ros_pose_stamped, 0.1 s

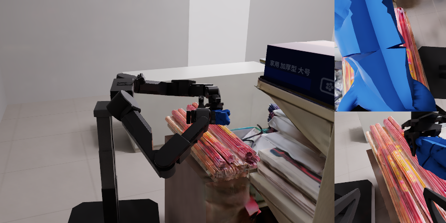R 510 -137 -76, 12 86 -49, 99 -13 0, 99. L 629 3 -136, 2 -55 -83, -100 -5 1, 39. Base. Camera 207 -1620 516, 8 94 -34, 100 -9 0
right_pose: {position: {x: 0.5103, y: -0.1373, z: -0.0761}, orientation: {x: -0.649, y: -0.569, z: -0.381, w: 0.331}}
right_gripper: {position: 0.0990}
left_pose: {position: {x: 0.6285, y: 0.0030, z: -0.1362}, orientation: {x: 0.695, y: -0.658, z: 0.208, w: 0.202}}
left_gripper: {position: 0.0390}
base: {forward: 0.0000, left: 0.0000, turn_left: 0.000}

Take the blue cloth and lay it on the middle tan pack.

right_pose: {position: {x: 0.5233, y: -0.1489, z: -0.0847}, orientation: {x: -0.648, y: -0.570, z: -0.382, w: 0.331}}
left_pose: {position: {x: 0.6044, y: 0.0153, z: -0.1328}, orientation: {x: 0.671, y: -0.678, z: 0.210, w: 0.215}}
left_gripper: {position: 0.0000}
base: {forward: -0.0001, left: 0.0001, turn_left: 0.000}
